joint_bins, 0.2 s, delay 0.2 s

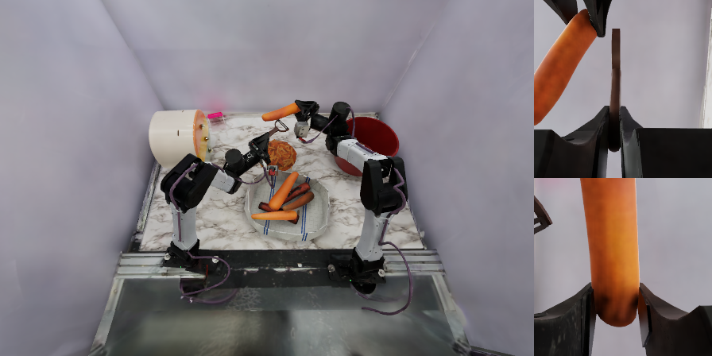R joints 15 119 86 32 -49 -83, 553 -53 260, 44 90 -1, 14 -6 99, 37. L joints -26 115 47 78 21 87, 455 50 190, 66 -74 14, 10 -10 -99, 10. Camera -110 16 853, 49 3 -87, 7 -100 0

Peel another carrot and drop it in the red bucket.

128 128 129 128 128 128 0 128 128 128 128 128 128 0
